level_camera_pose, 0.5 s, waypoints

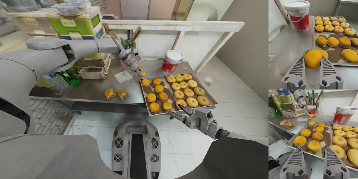R 296 530 211, -37 59 72, 89 0 45, 97. L 72 512 568, 59 80 11, 19 -1 -98, 71. Base. Head 0 54. Camera 612, 0 81 59, 100 0 0
R574632303463559572589500545097 L518628392559580511519499402071 B500500500 E500500

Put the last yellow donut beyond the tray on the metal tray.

R574632303464559572589500545098 L518625390558581509516500401071
